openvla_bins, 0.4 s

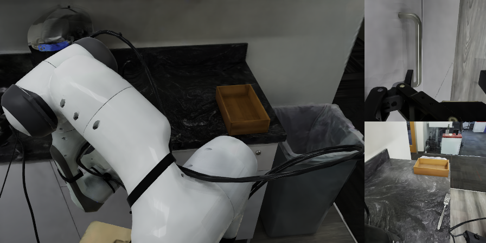R -292 232 1147, -6 49 87, 9 87 -49, 87. Camera 976, 0 -78 -63

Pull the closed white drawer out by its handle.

128 127 128 127 127 128 255
